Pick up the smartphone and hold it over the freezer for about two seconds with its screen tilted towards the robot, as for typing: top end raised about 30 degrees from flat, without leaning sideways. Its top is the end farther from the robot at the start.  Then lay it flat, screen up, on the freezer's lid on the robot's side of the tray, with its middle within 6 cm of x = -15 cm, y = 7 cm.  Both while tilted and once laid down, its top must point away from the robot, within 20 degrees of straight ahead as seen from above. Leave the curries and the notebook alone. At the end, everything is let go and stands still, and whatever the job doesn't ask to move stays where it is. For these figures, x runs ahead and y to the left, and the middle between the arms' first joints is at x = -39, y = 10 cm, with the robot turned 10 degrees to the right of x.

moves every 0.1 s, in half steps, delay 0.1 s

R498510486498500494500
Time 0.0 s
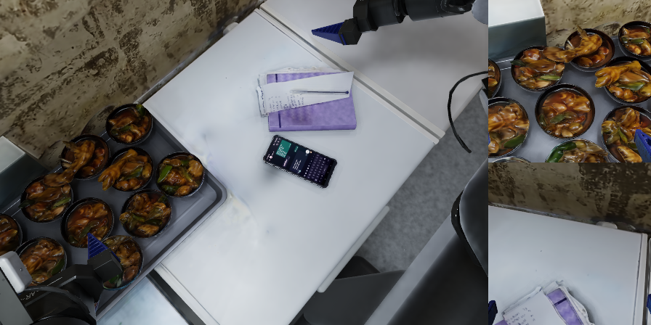C569 R539633378427557537545501589104e628635334 L432634265457558569585501552104e484637178

R498520470495500488500
R495532449491498481500
R495542436489498475500e511454531
R492554420487498469500e506440540
R495566409486496465500
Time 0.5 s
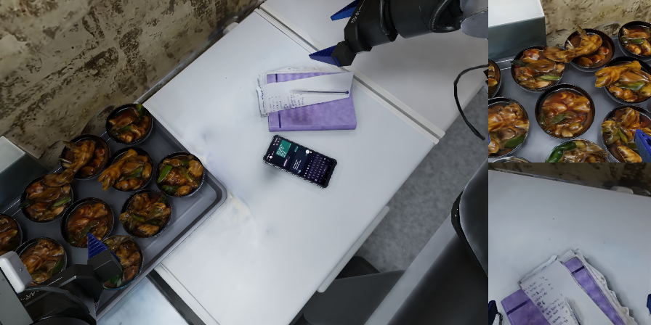C569 R538641367437571532547502588104e627630339 L432634265457558569585501552104e484637178

R494572405484494463500
R493572406484496463500e439464537
R492574409483496462500e430466532
R496578416483496462500
R494578420483498465500
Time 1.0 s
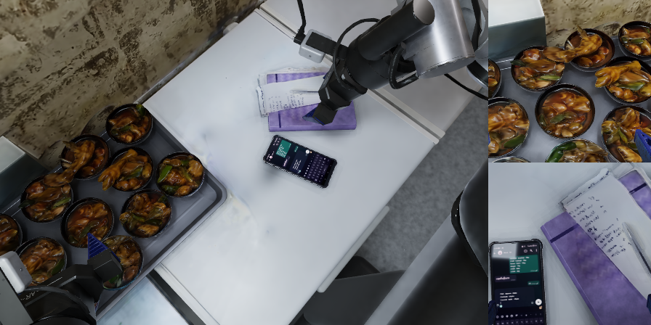C569 R537660343463591518545501589104e614622347 L432634265457558569585501552104e484637178

R494576426484498466500e426498503
R498564443488498471500e442492503
R499554456490498477500
R498540470493500485500
R500528482495500488500e481484506
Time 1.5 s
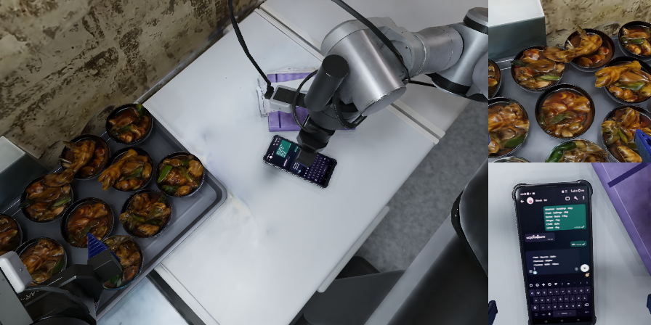C569 R536677327487599506544500590104e598623347 L432634265457558569585501552104e484637178

R500512494e492476509
hold
hold
hold
R497514500
R496528498
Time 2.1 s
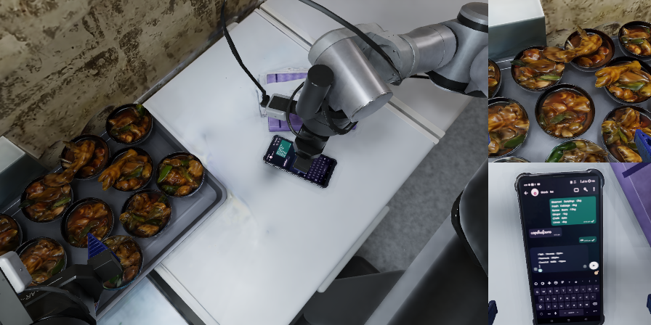C569 R536679326491599505544500590104e596621347 L432634265457558569585501552104e484637178

R496544495500498500500e505494503
R496552495e505488506
R497552503
R496550501
R497542497
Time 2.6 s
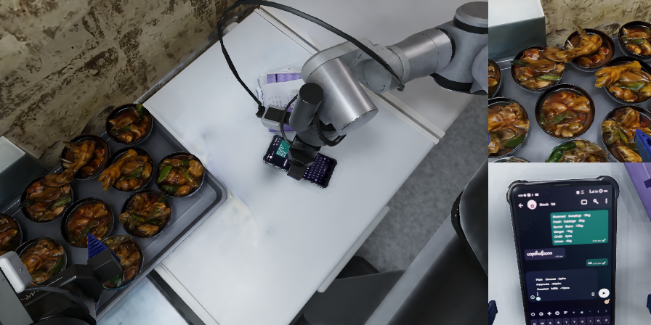C569 R534690326490599505544500590104e596621347 L432634265457558569585501552104e484637178

R500534497e501496502
R500522500e500488506
R500510503
R498504501500498500461
R500502500498498501461
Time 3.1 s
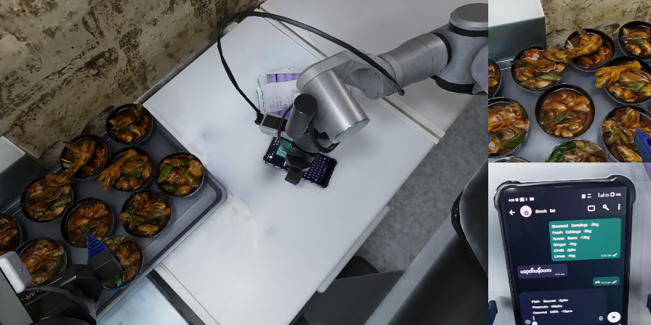C569 R534697325491599505543500590097e596622347 L432634265457558569585501552104e484637178

R499500498498500501474
R502500499500500500490
R502500499500500500490
R500500500500500500490
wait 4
R500488500
R500476500
R494452500504500505490
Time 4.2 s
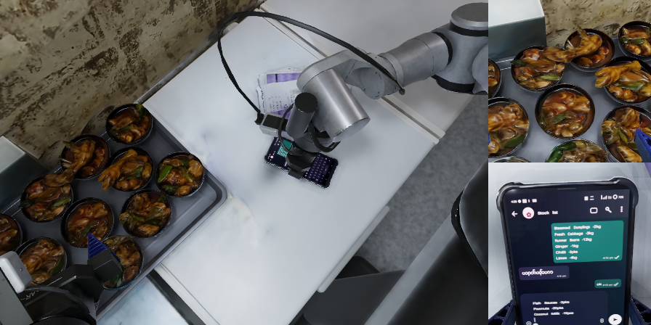C569 R535696325491600504543500590076e596621348 L432634265457558569585501552104e484637178

R493436501505502509490
R487430498509504519490e511456519
R482430497516506528490e516456518
R474438491519504531490
R471446485518506532490
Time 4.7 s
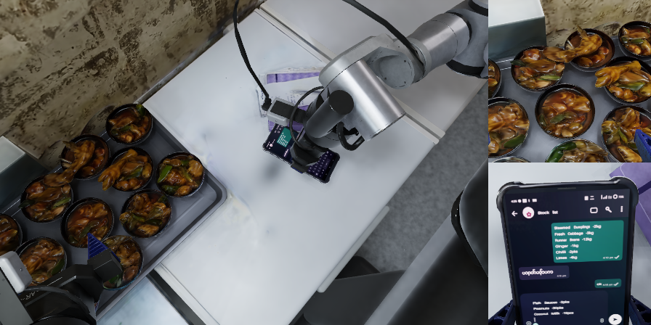C569 R532680325477596513548499588076e598614351 L432634265457558569585501552104e484637178

R466456482518508532490
R462466477518506530490
R461478473514502522490e456492495
R461484476511502519490e452486497
R464488483510502515490
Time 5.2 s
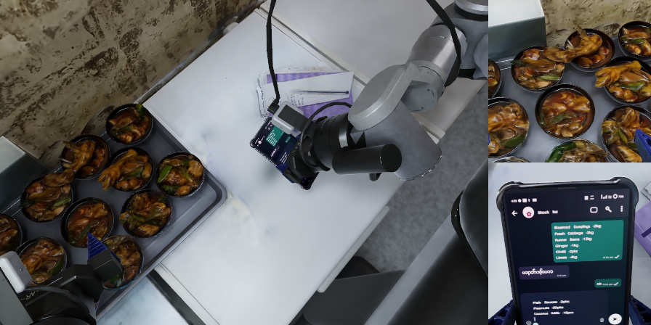C569 R523672320455585529554500584076e593614350 L432634265457558569585501552104e484637178

R476496484505500509490
R486498493
R493498501e491484502
R497496503e493484504
R498496504
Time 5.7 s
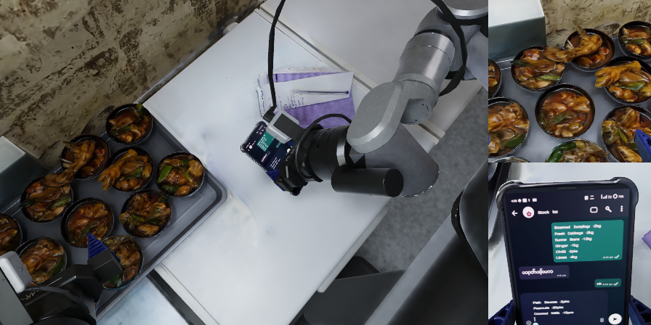C569 R519671317451581531555501584076e587614349 L432634265457558569585501552104e484637178

hold
hold
hold
hold
hold
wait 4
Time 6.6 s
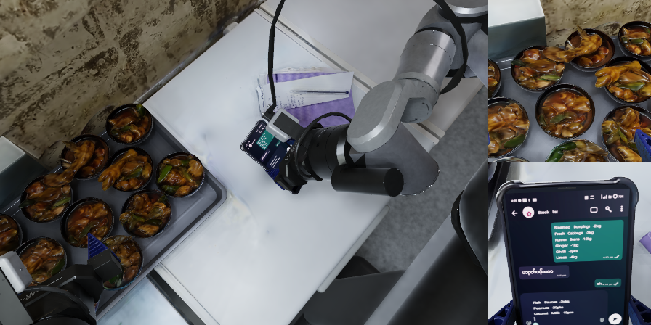C569 R518671318451581532555500584076e587613349 L432634265457558569585501552104e484637178

hold
hold
hold
hold
hold
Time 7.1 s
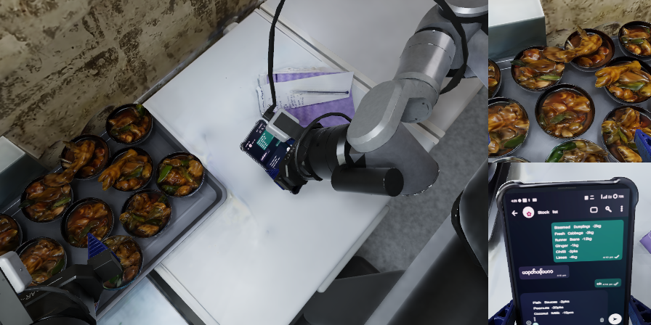C569 R518671318451581532555500584076e587613349 L432634265457558569585501552104e484637178

hold
hold
hold
hold
hold
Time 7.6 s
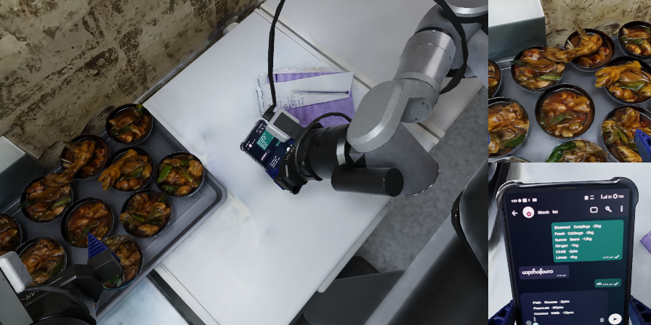C569 R518671318451581532555500584076e587613349 L432634265457558569585501552104e484637178

hold
hold
hold
hold
hold
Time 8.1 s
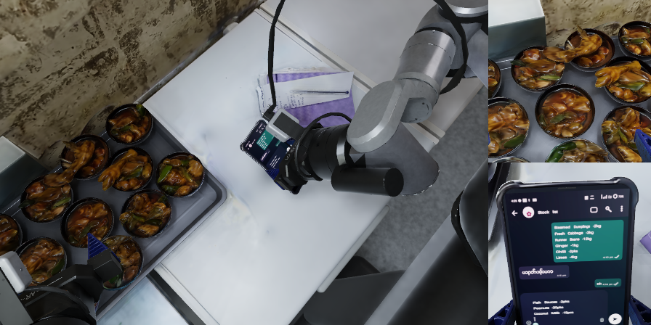C569 R518671318451581532555500584076e587613349 L432634265457558569585501552104e484637178

hold
R500500484499500496490
R502500469495500491490
R502500459490500485490
R502500456487502482490e448464489
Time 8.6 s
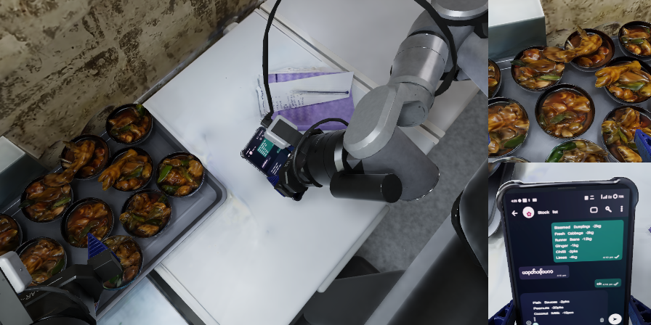C569 R520671312456586528554500584076e581612347 L432634265457558569585501552104e484637178

R499502450486502478490e441456487
R500506448485500473490
R501514443479500470490
R501518443479502470490e452482475
R500536436481502472490e450488469
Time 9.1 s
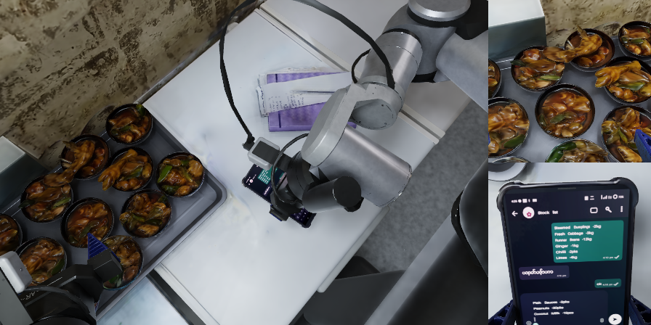C569 R521674299477596515554500584076e570609342 L432634265457558569585501552104e484637178

R501552433485500473490
R505568445491500484490
R504576459498502494490
R509570477e493528482
R507558486e498520489
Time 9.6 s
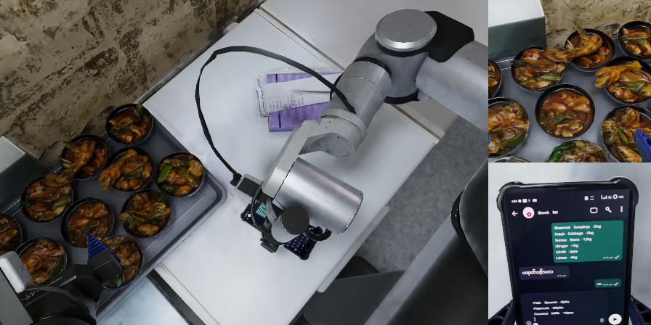C569 R521688285490599506555500584076e562613335 L432634265457558569585501552104e484637178

R503540497
R505528496
R502518499
R502512499
R502506499
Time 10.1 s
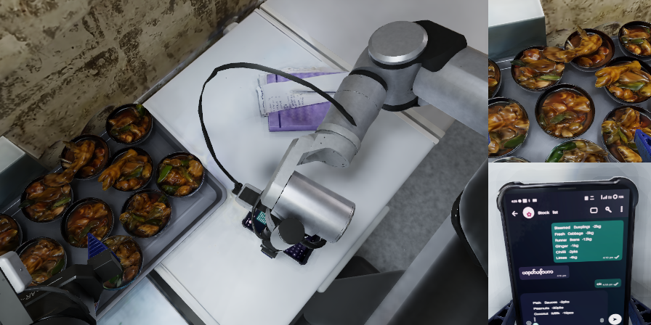C569 R521696284491599506555500584076e561616333 L432634265457558569585501552104e484637178

R502504499
hold
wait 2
R502502499500500500515
R502500499500500500515
R502500499500500500512
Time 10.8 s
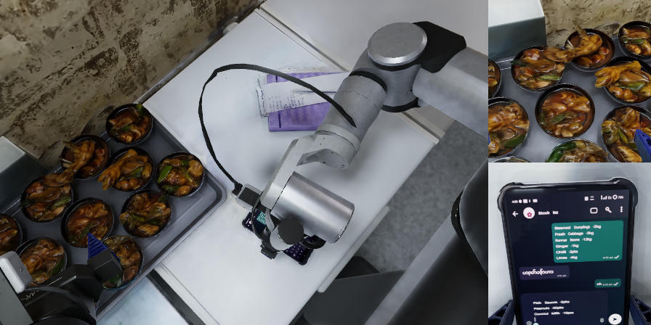C569 R521697284491599506555500584083e562616333 L432634265457558569585501552104e484637178

hold
hold
hold
hold
R498488501500500500514
R497474503500500500514
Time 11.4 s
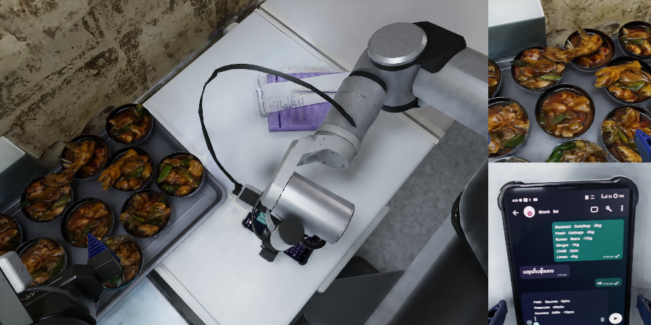C569 R522696284491599506555500584093e561616333 L432634265457558569585501552104e484637178

R489454509500500500508
R486442515
R482440519
R481444521
R483458520
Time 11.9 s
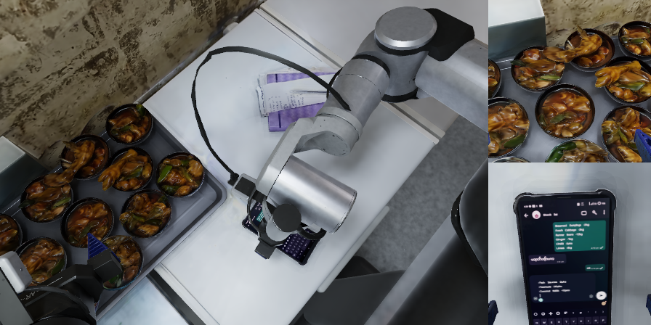C569 R520685286492600506555500584103e561610335 L432634265457558569585501552104e484637178

R486468517e498464510
R492484512e498472507
R494494508
hold
hold
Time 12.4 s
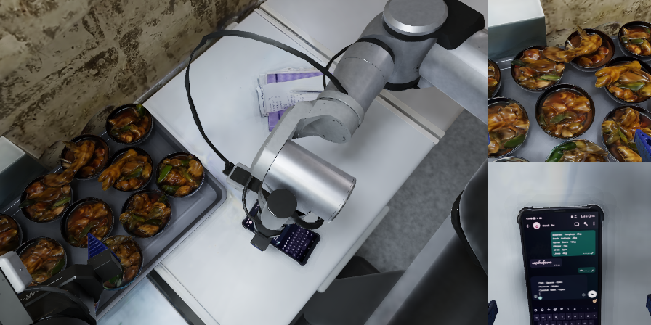C569 R518680289491599506555500584103e560605336 L432634265457558569585501552104e484637178

hold
hold
hold
hold
hold
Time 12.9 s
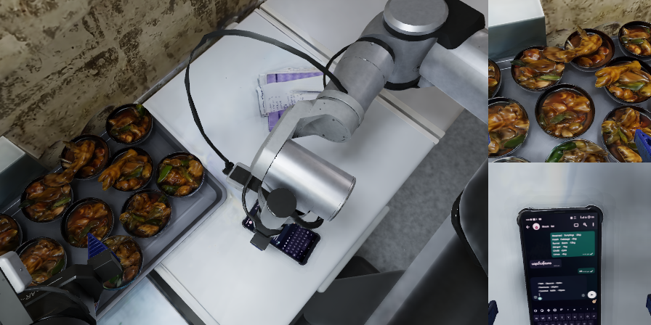C569 R518680289491599506555500584103e560605336 L432634265457558569585501552104e484637178

hold
hold
hold
hold
hold
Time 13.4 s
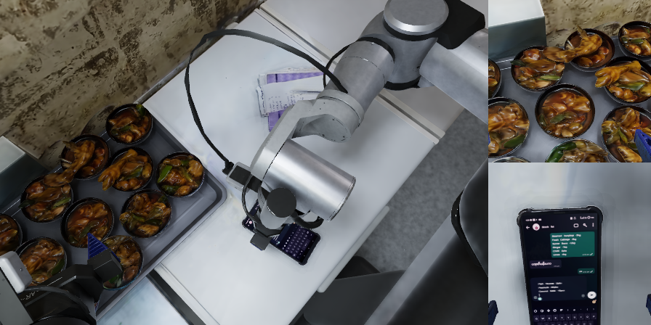C569 R518680289491599506555500584103e560605336 L432634265457558569585501552104e484637178

hold
hold
hold
hold
hold
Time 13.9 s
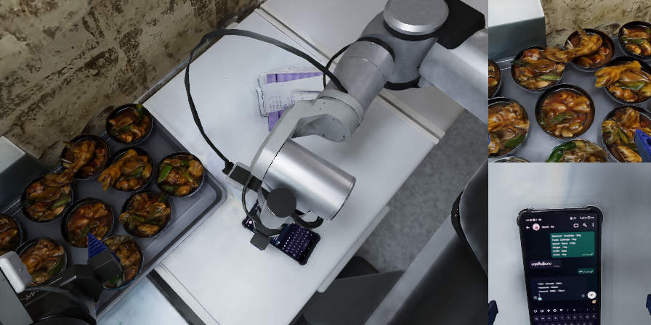C569 R518680289491599506555500584103e560605336 L432634265457558569585501552104e484637178

done
